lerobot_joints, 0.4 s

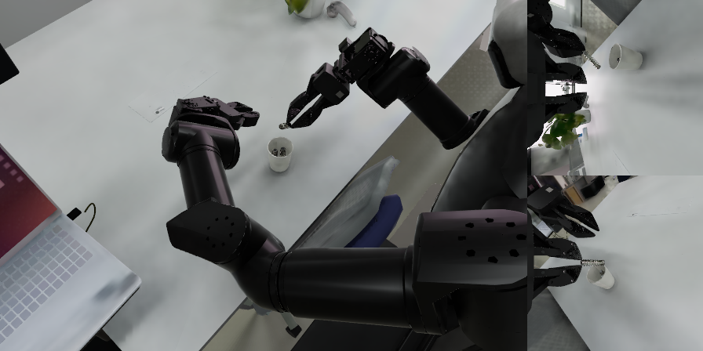R joints -9 -1 4 -112 -122 13 -88, 464 -61 167, 34 53 -77, -81 -25 -53, 10. L joints -63 26 -69 -61 -147 -12 56, 559 -23 165, 2 -80 -59, 100 2 0, 16. Camera 100 469 936, 35 -41 -85, -76 -65 0
{"right_j1.pos": -8.7, "right_j2.pos": -1.4, "right_j3.pos": 3.5, "right_j4.pos": -112.4, "right_j5.pos": -121.8, "right_j6.pos": 13.1, "right_j7.pos": -88.3, "right_grip.pos": 11, "left_j1.pos": -63.5, "left_j2.pos": 25.8, "left_j3.pos": -69.5, "left_j4.pos": -60.7, "left_j5.pos": -146.9, "left_j6.pos": -12.3, "left_j7.pos": 56.1, "left_grip.pos": 17}

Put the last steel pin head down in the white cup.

{"right_j1.pos": -24.0, "right_j2.pos": -15.0, "right_j3.pos": 17.5, "right_j4.pos": -100.6, "right_j5.pos": -147.1, "right_j6.pos": -15.7, "right_j7.pos": -89.8, "right_grip.pos": 0, "left_j1.pos": -63.5, "left_j2.pos": 25.8, "left_j3.pos": -69.5, "left_j4.pos": -60.7, "left_j5.pos": -146.9, "left_j6.pos": -12.3, "left_j7.pos": 56.1, "left_grip.pos": 16}
